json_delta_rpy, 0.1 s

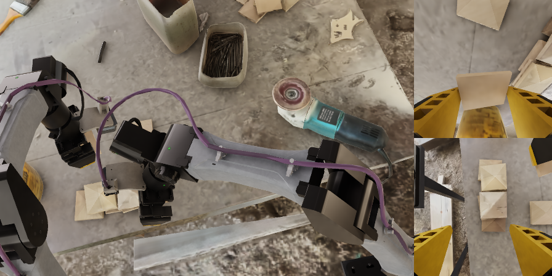R 237 162 93, -1 48 -88, 100 -1 -2, 93. L 385 302 68, -3 3 -100, -96 -29 2, 67. Camera -7 -7 849, 41 3 -91, -17 -98 -11

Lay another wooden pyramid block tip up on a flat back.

{"right": {"position": {"x": -6.6, "y": -11.1, "z": 3.8}, "rotation": {"roll": 0.0, "pitch": -0.2, "yaw": 0.0}}, "left": {"position": {"x": -11.8, "y": -5.6, "z": -0.3}, "rotation": {"roll": -0.1, "pitch": 0.5, "yaw": -1.5}, "grip": 0.28}}
